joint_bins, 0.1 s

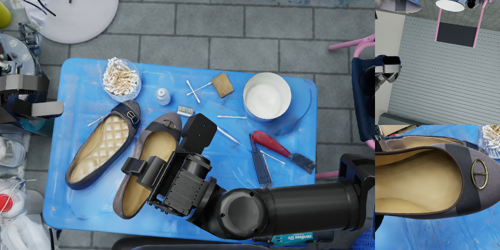R joints -32 -27 86 -125 -122 -32 -70, 235 84 163, 14 39 -91, -52 -75 -41, 59. L joints -50 53 -67 -60 90 75 -76, 381 208 284, 0 -100 2, 17 2 98, 94. Camera 171 -3 1089, 17 -1 -98, -7 -100 0

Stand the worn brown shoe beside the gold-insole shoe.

128 142 132 142 132 119 116 47 125 129 126 130 123 130 124 255
